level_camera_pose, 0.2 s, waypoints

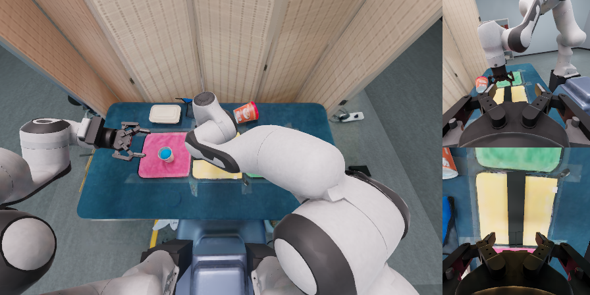R -60 727 345, 0 100 -1, 6 -1 -100, 85. L -290 550 264, 96 26 -4, -7 10 -99, 85. Camera 875, -1 91 41, 100 1 0
R485682336500600499506499400085 L427637316596526496493510401085

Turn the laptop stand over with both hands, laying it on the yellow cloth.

R485681336500600500506500400085
